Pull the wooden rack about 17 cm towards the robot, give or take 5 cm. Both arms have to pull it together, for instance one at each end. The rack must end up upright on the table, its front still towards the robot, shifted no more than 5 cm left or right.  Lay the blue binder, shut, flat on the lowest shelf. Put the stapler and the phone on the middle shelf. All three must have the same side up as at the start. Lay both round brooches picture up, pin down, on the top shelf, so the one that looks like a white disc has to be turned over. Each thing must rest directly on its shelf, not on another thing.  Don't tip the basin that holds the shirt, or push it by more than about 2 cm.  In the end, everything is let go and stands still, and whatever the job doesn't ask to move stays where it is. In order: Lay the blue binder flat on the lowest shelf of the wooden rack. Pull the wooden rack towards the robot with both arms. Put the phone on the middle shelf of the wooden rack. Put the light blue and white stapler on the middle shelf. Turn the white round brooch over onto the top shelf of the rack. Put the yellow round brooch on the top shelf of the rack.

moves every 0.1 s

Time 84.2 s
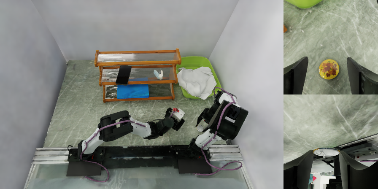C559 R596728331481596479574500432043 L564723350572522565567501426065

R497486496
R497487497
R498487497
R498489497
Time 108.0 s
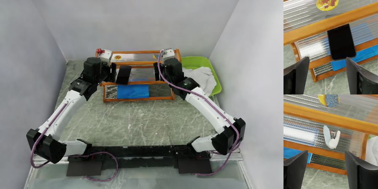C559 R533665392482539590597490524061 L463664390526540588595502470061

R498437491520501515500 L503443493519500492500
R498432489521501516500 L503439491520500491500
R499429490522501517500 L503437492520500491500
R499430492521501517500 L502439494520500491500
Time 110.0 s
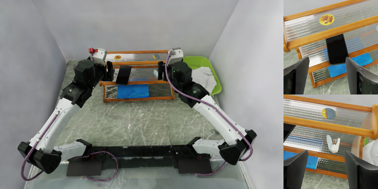C559 R534649385479522595598498522061 L462649384529523593596500471061

R495492505503500503500 L501498503
R497498504 L501503502
R498502502 L500505501
R499503501 L500506501
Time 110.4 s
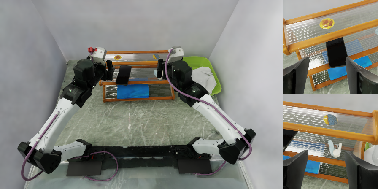C559 R533647386479519596598499522061 L462648384529521593596500471061

R500502500 L500506501
L500505500
L500504500
L500503499
L499503499
L500503499
L500503499
L500503499
L499503499
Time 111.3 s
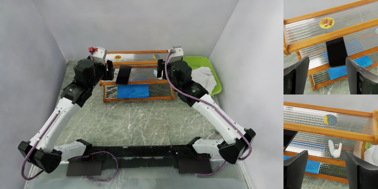C559 R533647386479519596598499522061 L463648384529522593596500471061

L500503499
R500502499 L500502499
hold
hold
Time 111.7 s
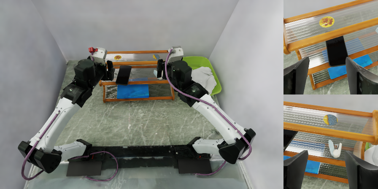C559 R533647386479519596598499522061 L463649384528523593596500471061

hold
hold
hold
hold
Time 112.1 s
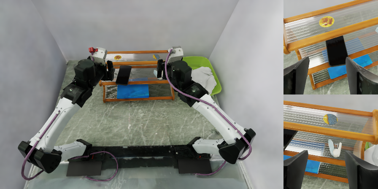C559 R533647386479520596598499522061 L463649384529523593596500471061

hold
hold
hold
hold
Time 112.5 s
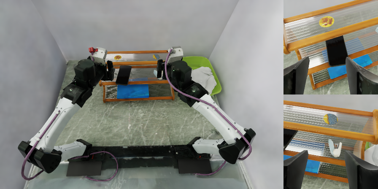C559 R533648386479520596598499522061 L463649384529523593596500471061

hold
hold
hold
hold
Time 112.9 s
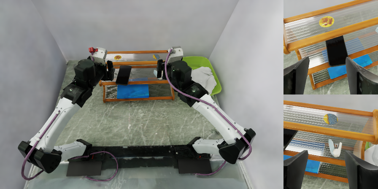C559 R533648386479520596598499522061 L463649384529523593596500471061

hold
hold
hold
hold
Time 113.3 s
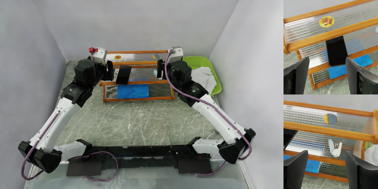C559 R533648386479520596598499522061 L463649384529523593596500471061

done
